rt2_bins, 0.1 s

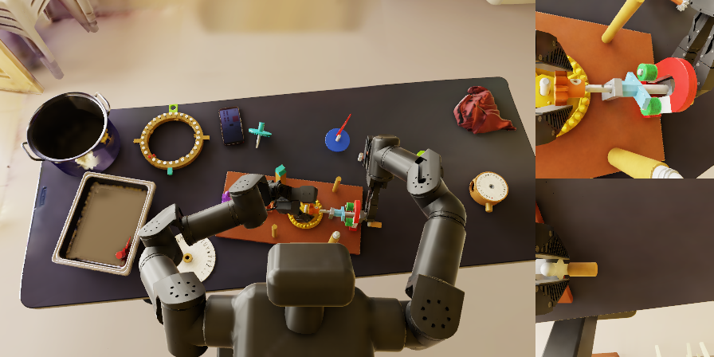R 362 -261 52, -68 8 -73, -72 10 68, 24. L 385 -63 55, 9 -52 -85, -97 13 -18, 41. Camera -47 52 1351, 39 2 -92, 1 -100 -2

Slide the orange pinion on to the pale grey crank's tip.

0 128 128 128 128 128 128 255 128 127 129 128 126 128 255
